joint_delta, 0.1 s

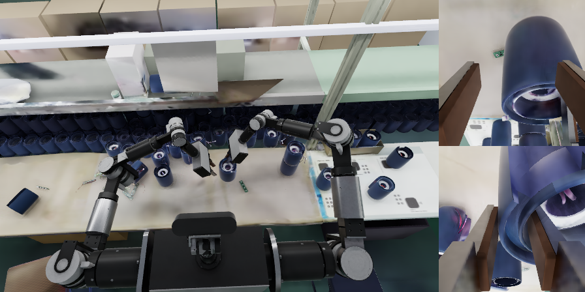R joints 20 88 -31 -66 141 55 131, 519 -79 187, -3 42 -91, -100 -7 0, 17. L joints 0 94 -19 -72 92 -83 9, 447 -11 216, 4 -42 -91, 100 9 0, 43. Camera -157 -49 1288, 57 0 -82, -3 -100 -3

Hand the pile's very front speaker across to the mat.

R505467479475495474527483 L526416485430495484524499
